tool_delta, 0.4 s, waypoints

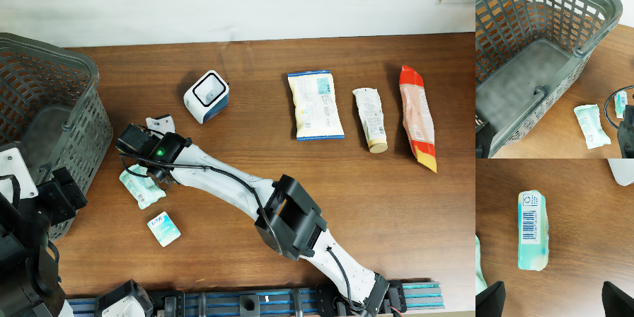R -156 824 326, -8 89 45, 95 -7 30, 68. L -317 544 170, -32 62 72, 91 0 41, 89. Camera 919, 0 93 36, 100 0 0

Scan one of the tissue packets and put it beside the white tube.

R503483512503499496501 L500500500500500500501
